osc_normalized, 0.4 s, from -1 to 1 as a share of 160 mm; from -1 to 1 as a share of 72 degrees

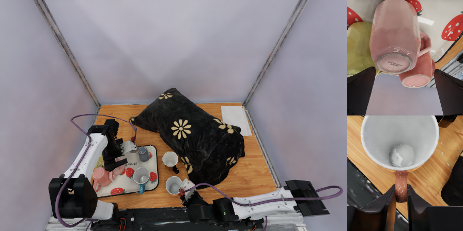R 80 -30 78, 59 57 -56, 72 -70 4, 13. L 240 335 132, -5 1 -100, -94 -35 4, 85. Camera -66 33 891, 62 -3 -79, -4 -100 1

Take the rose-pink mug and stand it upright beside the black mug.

[-0.002, 0.007, -0.040, 0.006, -0.001, -0.002, 0.06, 0.006, 0.007, -0.129, 0.006, -0.003, 0.001, -0.99]
